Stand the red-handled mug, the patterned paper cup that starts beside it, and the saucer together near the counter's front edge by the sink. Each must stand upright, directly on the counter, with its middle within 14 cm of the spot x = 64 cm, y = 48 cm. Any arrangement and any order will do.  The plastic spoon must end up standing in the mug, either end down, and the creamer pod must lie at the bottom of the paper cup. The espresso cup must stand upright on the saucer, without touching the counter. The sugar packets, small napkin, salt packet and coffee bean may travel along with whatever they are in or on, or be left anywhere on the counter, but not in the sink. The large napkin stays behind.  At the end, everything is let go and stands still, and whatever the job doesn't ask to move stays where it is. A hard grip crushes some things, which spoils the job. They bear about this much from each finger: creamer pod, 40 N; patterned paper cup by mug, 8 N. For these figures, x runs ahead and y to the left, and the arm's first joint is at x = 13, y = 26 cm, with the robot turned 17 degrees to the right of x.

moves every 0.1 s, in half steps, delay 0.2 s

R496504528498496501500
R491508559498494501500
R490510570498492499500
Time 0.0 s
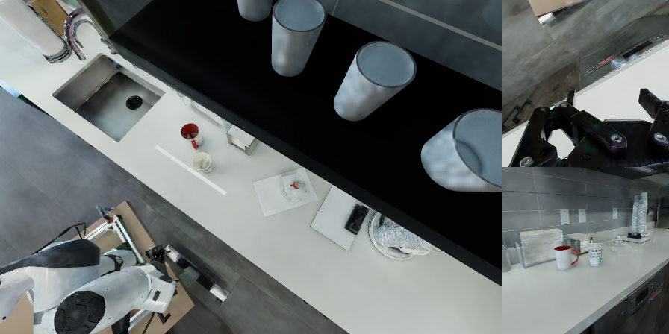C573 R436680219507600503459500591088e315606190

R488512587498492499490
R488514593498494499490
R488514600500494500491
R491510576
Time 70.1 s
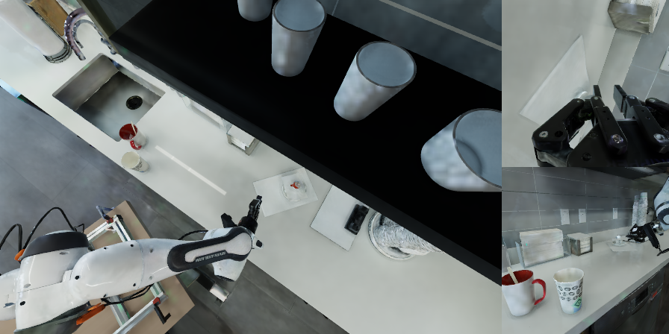C573 R512721281537546581499413550025e395620221

R594548478492526523500
R576546483493520517500
R564546485492516515500
R556546485491514513500
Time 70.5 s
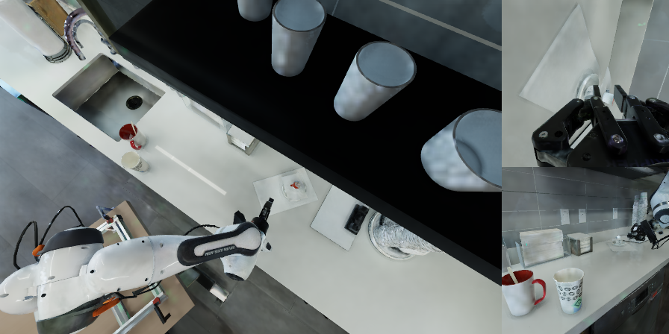C573 R524722278541551576516414549026e400625223

R552544485491514511500
R546542486491512511500
R540542488490510509500
R536540489490508509500
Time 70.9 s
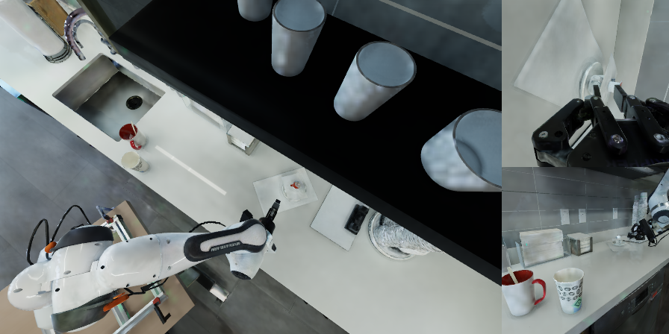C573 R531723277543553573524415547026e403628224

R534540490490508507500
R534540488492508507500
R532540488492508507500
R526540488491506505500
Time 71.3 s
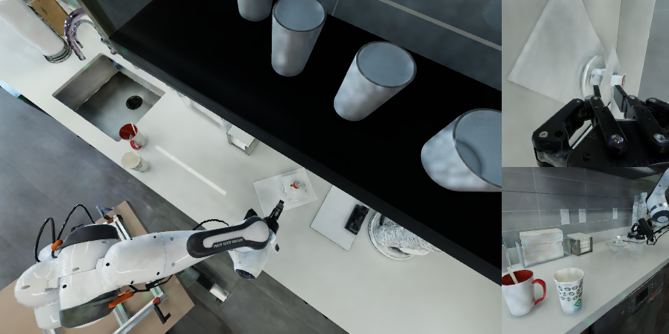C573 R534723276544555571529417547026e404630225

R520540490490504503500
R516540491490502503500
R512538492490502503500
R512538492492502502500
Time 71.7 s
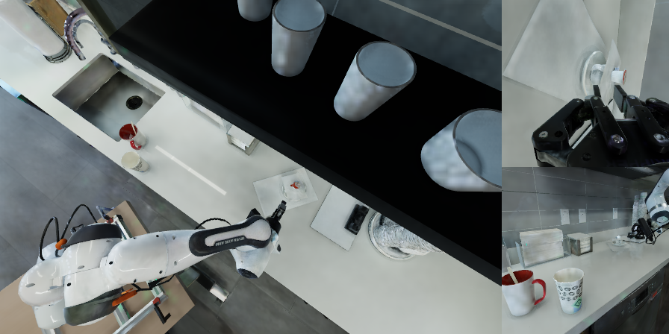C573 R536723276545556570531417546026e405632225

R510538493492502500500
R508534493492502500500
R507524496
R506510498
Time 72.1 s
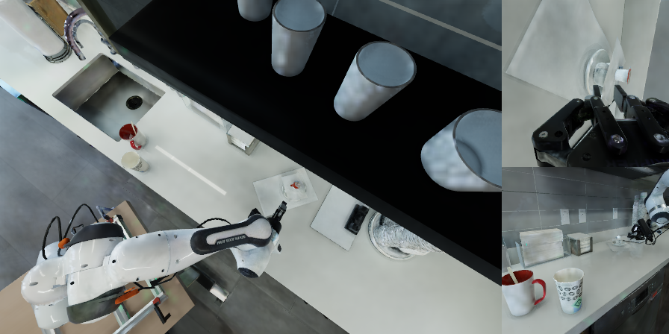C573 R537726275545558568532418548026e406633226

hold
R500494500
R498494499
R496496499
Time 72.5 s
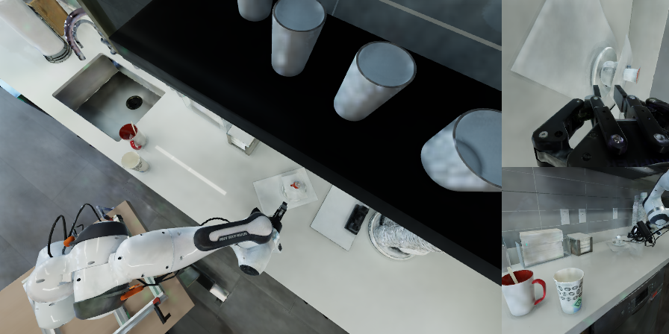C573 R538729275545559567532419550026e407635227

R496498499
R496498499
R496498499
R496498499
R496498499
R496498499
R496498499
R496498499
R496498499
R496498499
R496498499
R496498499
R496500499
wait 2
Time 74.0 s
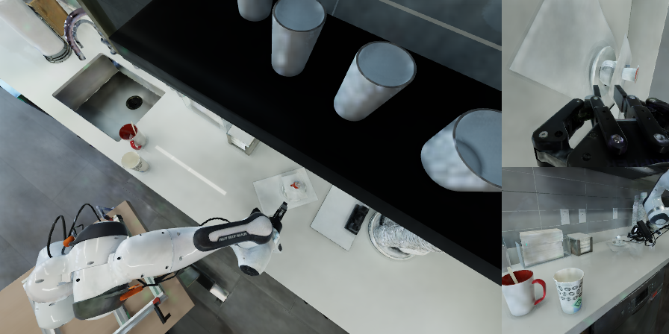C573 R538728275545559567532419550026e407635227

hold
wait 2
R509512510502500499493
R518526518502500499493
R529544529502500499494
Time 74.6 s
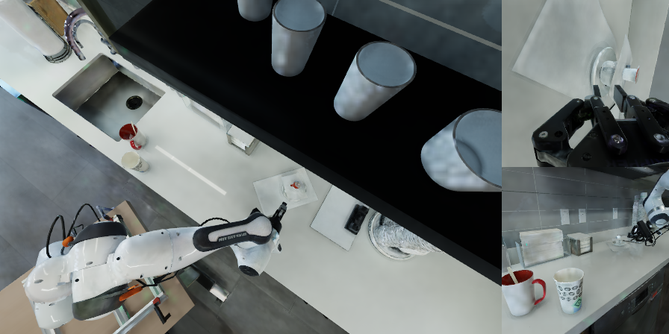C573 R538728274545559567533420550025e407635227

R540556536
R545554532
R550550533
R549542531
